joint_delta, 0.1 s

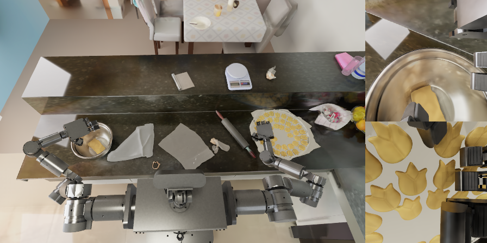R joints -95 30 -138 103 107 54 101, 505 -604 18, 9 -27 -96, -82 52 -22, 26, tips -59 -73 131, -66 -109 132, -38 -118 124, -6 -90 63. L joints -103 -51 -144 80 -94 -113 -82, 455 558 195, 13 35 -93, 87 -49 -6, 74, tips -58 71 137, -72 152 129, -52 182 130, -11 105 32. Camera -102 6 1257, 50 -3 -86, -4 -100 2

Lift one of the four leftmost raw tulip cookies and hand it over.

R471489508478401494578499i501501499m500499501r500500500 L501501503497501499503502t500500500i500500500m500499500r500500500
